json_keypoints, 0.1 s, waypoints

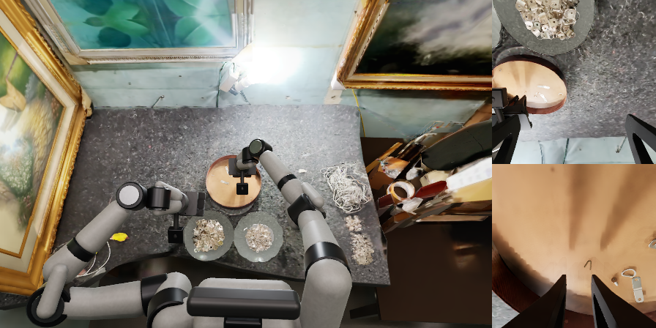R 524 36 31, 13 1 -99, -5 100 0, 21. L 299 196 248, 28 1 -96, -1 100 0, 89. Camera -48 -11 1160, 48 3 -88, 5 -100 0
{"right": {"points": [508.5, 34.7, 149.6, 525.4, 15.1, 30.7, 523.2, 55.9, 30.7]}, "left": {"points": [265.4, 195.5, 362.8, 298.5, 250.7, 247.8, 299.9, 141.5, 247.6]}}

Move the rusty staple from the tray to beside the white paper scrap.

{"right": {"points": [508.9, 36.4, 149.1, 525.2, 17.4, 30.0, 523.1, 58.6, 30.3]}}
